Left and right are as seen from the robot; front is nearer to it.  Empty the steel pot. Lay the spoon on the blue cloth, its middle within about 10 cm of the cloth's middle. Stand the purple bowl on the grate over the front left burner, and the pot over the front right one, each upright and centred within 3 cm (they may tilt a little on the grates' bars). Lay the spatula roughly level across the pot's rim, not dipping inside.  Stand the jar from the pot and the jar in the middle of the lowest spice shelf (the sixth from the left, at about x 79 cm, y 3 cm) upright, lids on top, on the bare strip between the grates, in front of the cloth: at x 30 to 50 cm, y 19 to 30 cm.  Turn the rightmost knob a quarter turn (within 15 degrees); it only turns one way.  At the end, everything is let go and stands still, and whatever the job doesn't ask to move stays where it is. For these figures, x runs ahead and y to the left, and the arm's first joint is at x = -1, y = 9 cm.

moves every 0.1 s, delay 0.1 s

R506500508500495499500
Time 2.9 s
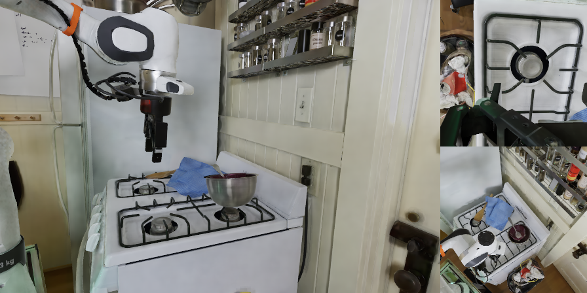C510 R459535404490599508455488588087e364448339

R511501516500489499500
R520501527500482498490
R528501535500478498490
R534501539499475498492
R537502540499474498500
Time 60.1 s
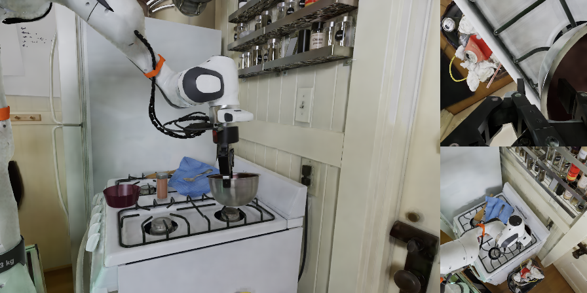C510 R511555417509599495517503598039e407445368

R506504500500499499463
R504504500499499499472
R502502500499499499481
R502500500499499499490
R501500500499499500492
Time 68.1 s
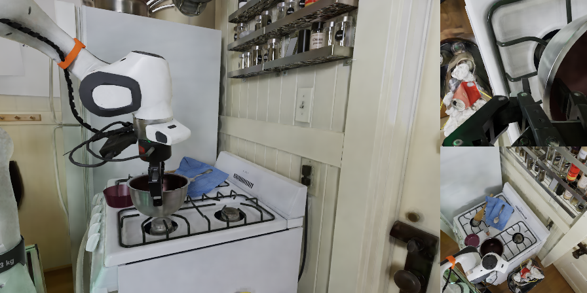C510 R465560396499598521482480596030e367448336

R499445493500499500506
R496443506499497500500
R493448520499495500500
R489467532497492500500
R488483541497491501500
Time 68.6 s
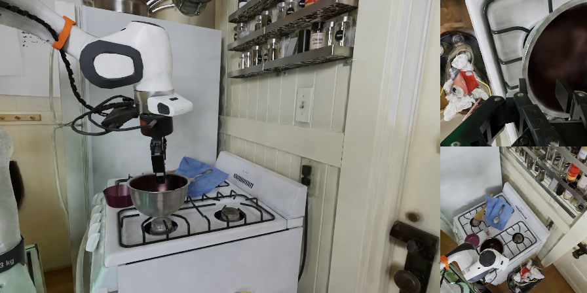C510 R467546397501598521480480596036e361451332

R488494546497490502500
R489500547497490503500
R493501549498491503500
R495502550498491502500
R497502551498491501500
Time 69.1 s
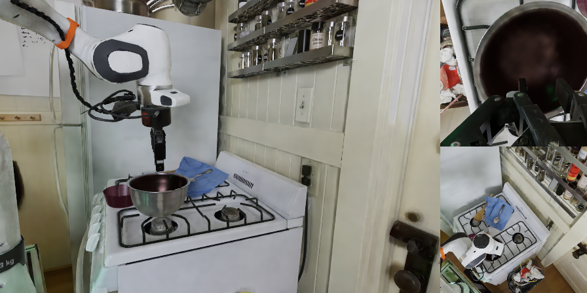C510 R462543413500599517468484593036e366449334

R497502551498491501500
R497502552499491501500
R497502552499491502500
R497503552499491502500
R497503552498491502500
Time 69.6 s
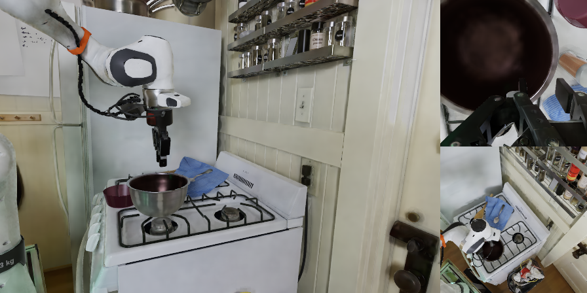C510 R459544432500599514455488589036e376444343

R497503553498491501500
R497502554498491501500
R497502554498491501506
R497502553498491502506
R497503553498491502505
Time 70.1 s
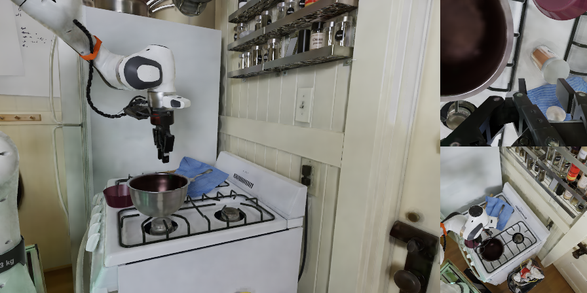C510 R457546449500599510445491583040e385442354

R497503553498491502500
R497503553498491501500
R497503553498491501500
R498503552498490501500
R499502551497490501500
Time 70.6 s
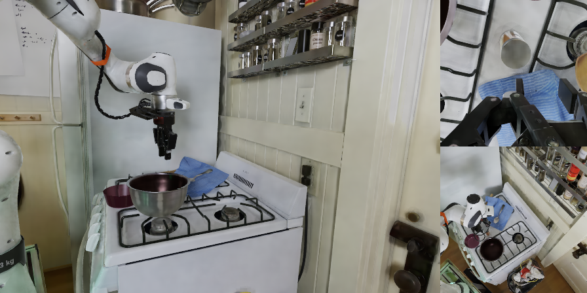C510 R454547467499600508436493576043e392442366

R500502550497490500500
R499502549496489500500
R498502548495489501500
R498501548495489501500
R498501548495489501500
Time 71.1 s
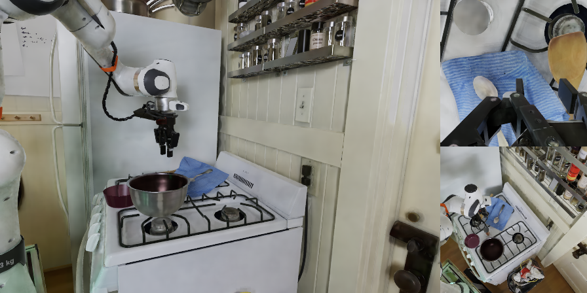C510 R452549484500600507428495569043e398445378

R499501548495489501500
R500500534496492501500
R501500532496492501500
R501499528496492501500
R501497527496492501500
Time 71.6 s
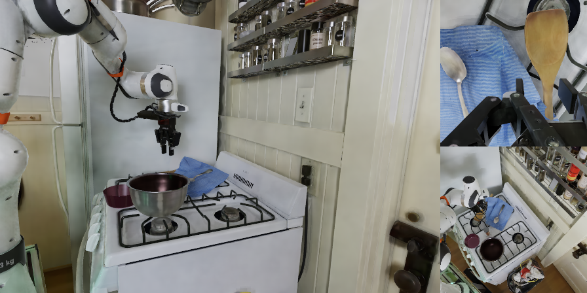C510 R449551500501600504421498562043e404450391

R501496520497493501500
R501496517497493502500
R502496514497494502500
R501496513497494501500
R501496512497494501500
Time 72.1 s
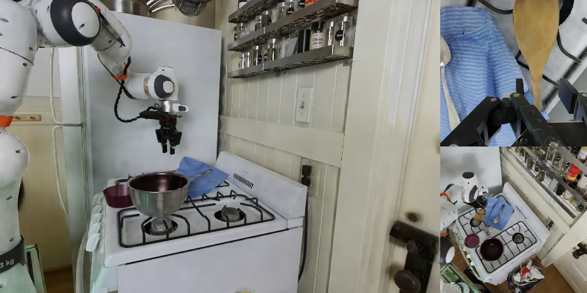C510 R449552508501600503418499558043e406454398

R500496511497494501500
R501496509497495502500
R501496509497495502500
R502496508497495502500
R502495505498495501500
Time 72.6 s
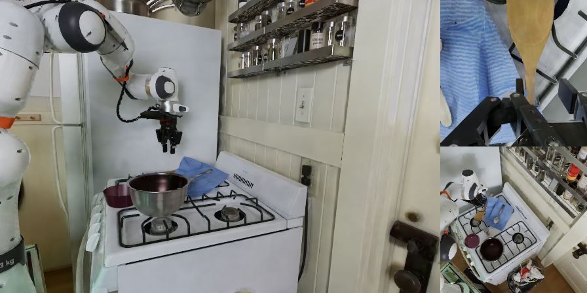C510 R448552512501600502417500556043e407456401

R502495503498496501500
R501495500498496501500
R501494499498496502500
R501494498498496502500
R501494498498497502500
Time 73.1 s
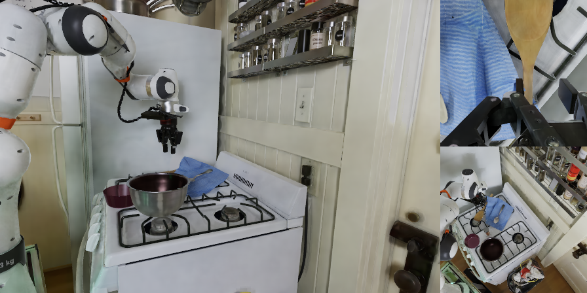C510 R448552514501600502416500555043e408458403

R501495498499498501500
R501497499
hold
hold
hold
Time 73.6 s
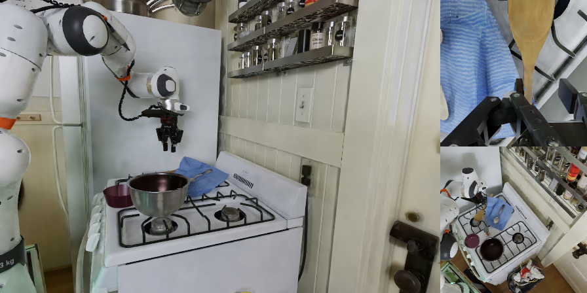C510 R448551514501600500415501552043e408458403

hold
hold
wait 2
R499512500
R499524500
R499538500
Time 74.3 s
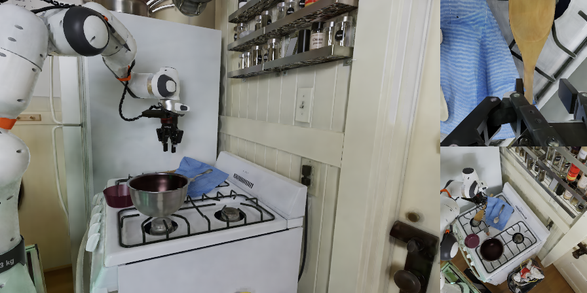C510 R448552513500600500415500552043e408458403

R500547500
R500549500
R500547500
R501539499
R501532499
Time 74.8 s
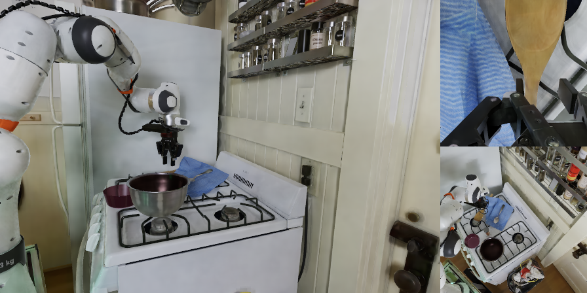C510 R448566513499600499415500552043e410462407

R502523498501500498500
R503517498
R503510499
R504506499502500497500
R504503499502500497500
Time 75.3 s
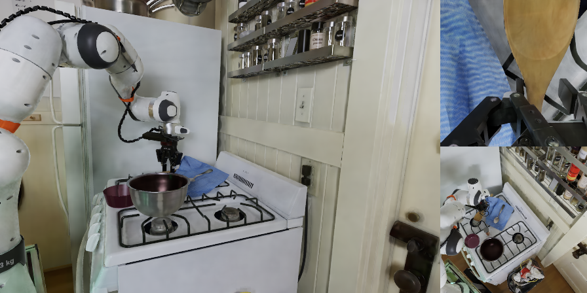C510 R447575513498600498415499552043e412464409

R504502498502500497500
R504502498502500497460
R503502498502500497460
R503502497501500498461
R501500496500500498470
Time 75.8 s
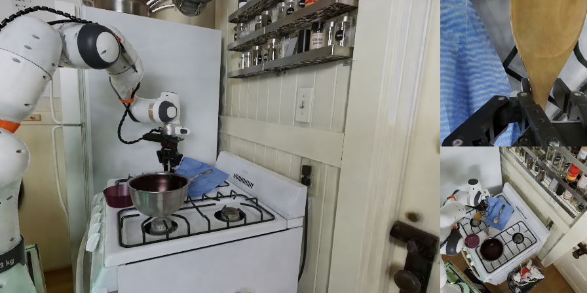C510 R448576514498600500415499552031e412464409

R501500496500500499472
R501500496500500499472
R500500497499500499472
R500500497
hold
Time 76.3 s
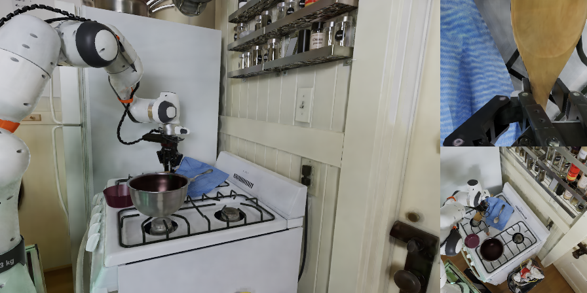C510 R448576513500600501414499552029e411463409

hold
hold
R495496493498501502490
R491492487496501503490
R484488476495501504490
R478485469494501504490
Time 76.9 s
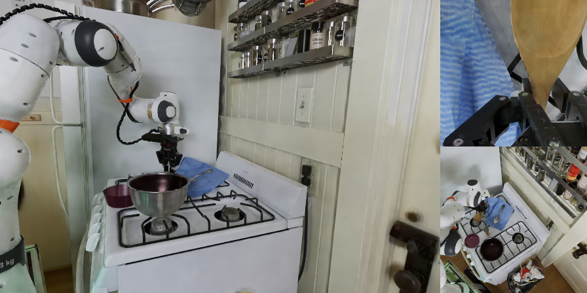C510 R448576511500600498414501551029e410462408

R473484464495501505490
R470483462496501505490
R468483460496501505490
R467483460497501505490
R466480459497501505490
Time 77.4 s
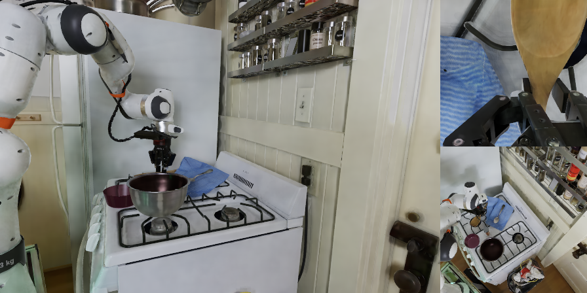C510 R441573498497600491414502551029e407456401

R466478459497501505490
R471458467498501504490
R476440476499501503490
R482424485501501503490
R484416491501501503490
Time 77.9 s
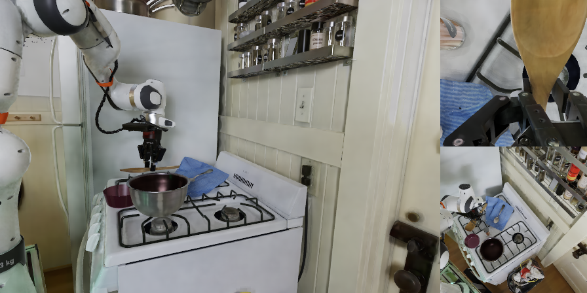C510 R434563486495599487414503552029e401449390

R487438496501500503490
R490461501501500503490
R492483505501500503490
R492495507500500504490
R493498508500500504490
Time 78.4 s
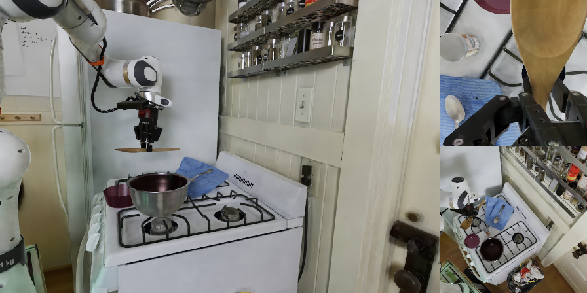C510 R432545482496599488415503552029e396445380

R493497508500500504490
R495497508500499503490
R497496507
R500497505
R502498503
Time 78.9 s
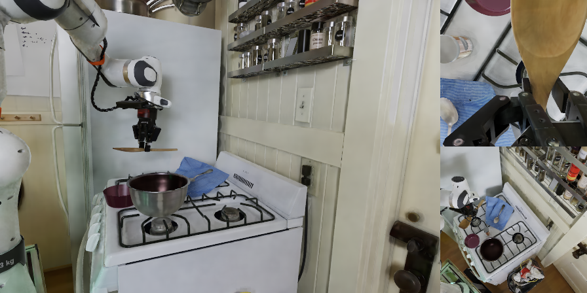C510 R430545483493599488415501552029e396446381

R503499501
R502500500
hold
hold
hold
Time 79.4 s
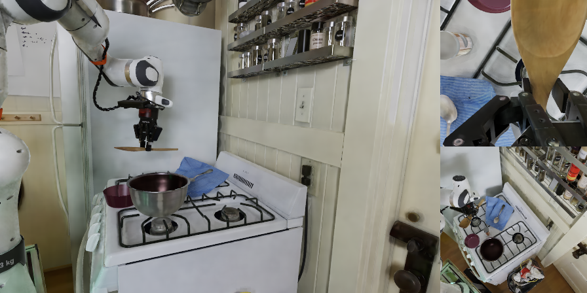C510 R430545484493599488414500552029e397446382

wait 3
R505500487500502500490
R509500476501503499490
R513500463501505499490
R515499453502506498490
R515498449503506498490
R515497447504506497490
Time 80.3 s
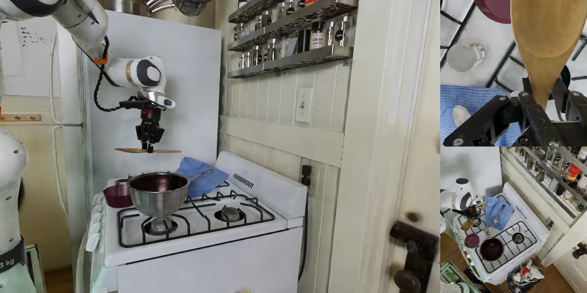C510 R435545476492599487417501556029e396445378

R514498448505506497490
R514500449506506497490
R514501449506506497490
R515502450506506497490
R515502450506506496490
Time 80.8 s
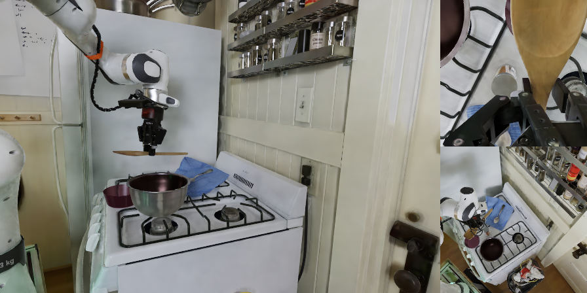C510 R442544458492599489422501562029e390442365

R515502451505505496490
R515502451505505496490
R516502451505505496490
R517502450505505495490
R518502450504505495490
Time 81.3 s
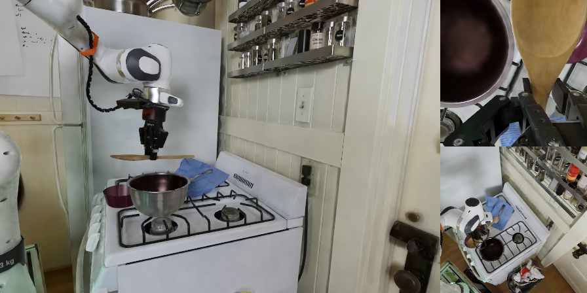C510 R448543442492599492427499568029e384442354

R518502450504505494490
R518502450504505494490
R517504452504504494490
R516505456504504495490
R512505466504503495490
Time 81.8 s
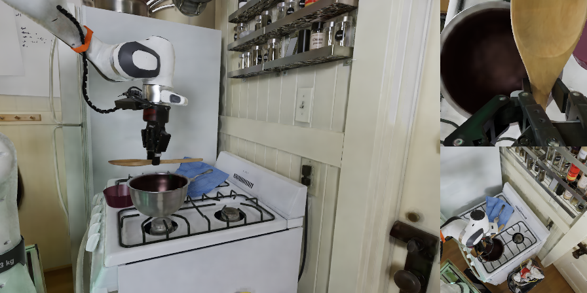C510 R455543424494600495433500574029e378444345

R509510474503502496490
R508514480502501496490
R507517483502500496490
R506515488502500496490
R505515492502500496490
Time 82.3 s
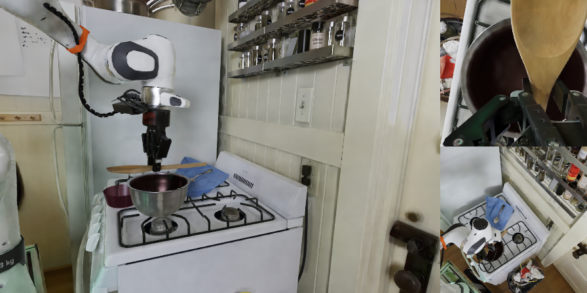C510 R457545416495600497435499576029e375445341

R504514495502499496490
R503514496502499496490
R503514496501499497490
R504512496501499497490
R505512496501499497490
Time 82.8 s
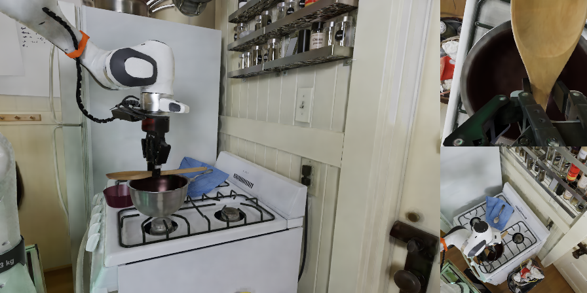C510 R457549415495600497436499577029e375445341

R505513497501499497490
R505512497501499497490
R505510497501499497490
R506508498501499497514
R506507498501499497514
